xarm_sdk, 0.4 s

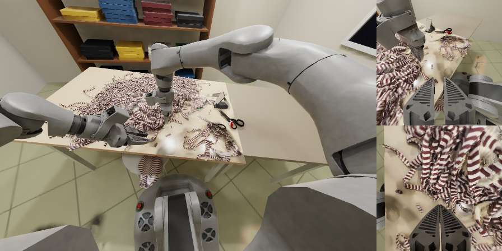R 521 25 36, -1 1 -100, 99 -15 -1, 0. L 359 123 125, 26 -59 -77, -91 -40 0, 29. Base. Head -10 51. Camera 47 13 592, 61 -16 -77, -15 -98 9
right.set_servo_cartesian([521.2, 24.7, 35.9, -179.7, -0.3, 81.5])
right.set_gripper_position(0)
left.set_servo_cartesian([358.7, 122.8, 124.6, 179.8, -40.0, -66.1])
left.set_gripper_position(208)
base.move(0.0, 0.0, 0.0)
head.move(-10.3, 51.4)

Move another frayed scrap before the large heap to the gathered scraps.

right.set_servo_cartesian([522.8, 24.2, 24.9, -180.0, -0.1, 81.7])
left.set_servo_cartesian([358.7, 122.9, 124.6, 179.9, -40.0, -66.1])
left.set_gripper_position(212)
head.move(-10.3, 51.2)
